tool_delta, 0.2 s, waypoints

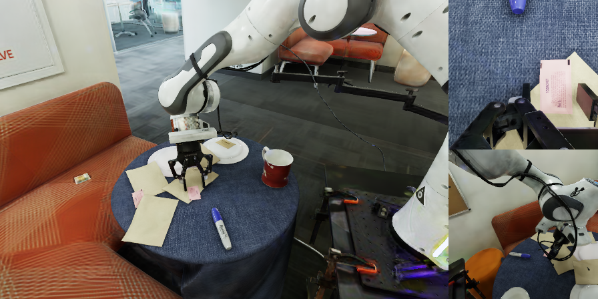R -84 561 623, 15 86 -49, -97 2 -26, 55. Camera 579, 1 56 83, 100 -2 0

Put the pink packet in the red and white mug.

R493504504498497500499
